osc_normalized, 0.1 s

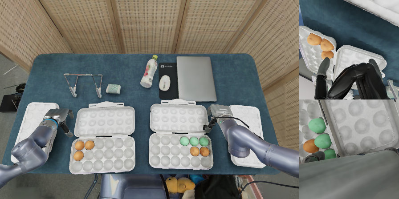R 408 -315 90, -24 30 -92, 87 -35 -34, 92, tips 3 71 140, 1 153 148, -17 76 98, -26 86 79, -42 85 69. L 388 353 84, -19 -43 -88, 90 28 -34, 92, tips 19 72 139, 31 154 148, 33 79 88, 40 87 67, 56 85 58. Camera 225 -19 858, 36 -1 -93, 0 -100 1

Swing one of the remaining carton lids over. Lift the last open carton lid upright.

[0.067, 0.057, -0.005, 0.058, -0.016, 0.025, -0.52, 0.000, 0.016, -0.010, -0.005, -0.019, 0.002, 0.000, 0.000, 0.000, 0.000, 0.000, 0.000, 0.000, 0.000, 0.000, 0.068, -0.054, -0.003, -0.067, -0.017, -0.026, -0.56, -0.002, 0.014, -0.008, 0.004, -0.018, 0.001, 0.000, 0.000, 0.000, 0.000, 0.000, 0.000, 0.000, 0.000, 0.000]
